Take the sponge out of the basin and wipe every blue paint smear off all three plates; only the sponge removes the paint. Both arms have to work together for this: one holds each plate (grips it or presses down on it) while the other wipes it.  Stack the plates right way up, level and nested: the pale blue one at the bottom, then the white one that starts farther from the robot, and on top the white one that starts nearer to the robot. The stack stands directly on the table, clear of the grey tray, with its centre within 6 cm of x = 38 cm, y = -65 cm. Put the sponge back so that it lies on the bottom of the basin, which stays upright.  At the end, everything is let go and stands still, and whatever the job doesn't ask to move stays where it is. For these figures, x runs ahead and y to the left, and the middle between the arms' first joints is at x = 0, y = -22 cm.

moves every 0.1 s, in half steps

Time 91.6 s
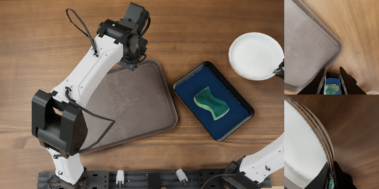C572 R613697337474594524567535434007 L489685346513596524545473585022

R555546450498510501500
R534572463
R513580475
R501582478493498505500
R501588478492500508500
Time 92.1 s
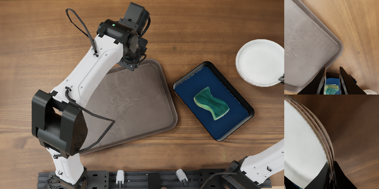C572 R619705334478593528565535433007 L489685346513596524545473585022

R499584477491500508500
R498576475491500508500
R499562477492500508500
R499554478493500505500
R499546478492500506500
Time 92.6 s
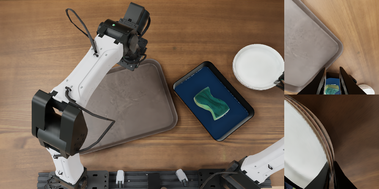C572 R619713334477594527565535433007 L489685346513596524545473585022

R499540477492500508500
R499536477492500508500
R499534478492500506500
R498534479493500505529
R499534478493500505529
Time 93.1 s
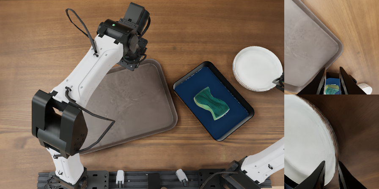C572 R619714333476593527565536433028 L489685346513596524545473585022

R498532479492500506515
R499524483493500503500
R500514489
R499506494
R502492495
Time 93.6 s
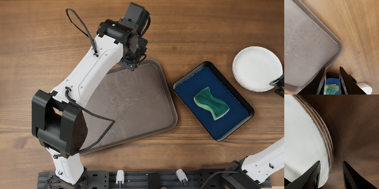C572 R619717331474593525564536432035 L489685346513596524545473585022

R504480494
R508450492
R515418494
R529390503507500491500
R543370510513500486500
